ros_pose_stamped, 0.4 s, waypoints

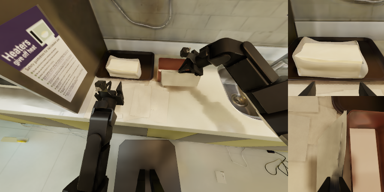R 561 -158 152, 27 51 -82, 96 -14 23, 9. L 470 159 161, 99 -7 -9, -7 -100 0, 45. Base. Camera 216 26 493, 50 1 -87, 1 -100 0
right_pose: {position: {x: 0.5608, y: -0.1582, z: 0.1521}, orientation: {x: -0.698, y: -0.650, z: -0.285, w: 0.100}}
right_gripper: {position: 0.0086}
left_pose: {position: {x: 0.4702, y: 0.1589, z: 0.1608}, orientation: {x: 0.736, y: -0.026, z: 0.676, w: 0.025}}
left_gripper: {position: 0.0446}
base: {forward: 0.0000, left: 0.0000, turn_left: 0.000}

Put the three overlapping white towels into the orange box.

right_pose: {position: {x: 0.5670, y: -0.1471, z: 0.1586}, orientation: {x: -0.680, y: -0.668, z: -0.289, w: 0.086}}
right_gripper: {position: 0.0000}
left_pose: {position: {x: 0.4701, y: 0.1589, z: 0.1611}, orientation: {x: 0.736, y: -0.026, z: 0.676, w: 0.025}}
left_gripper: {position: 0.0450}
base: {forward: 0.0000, left: 0.0000, turn_left: -0.001}
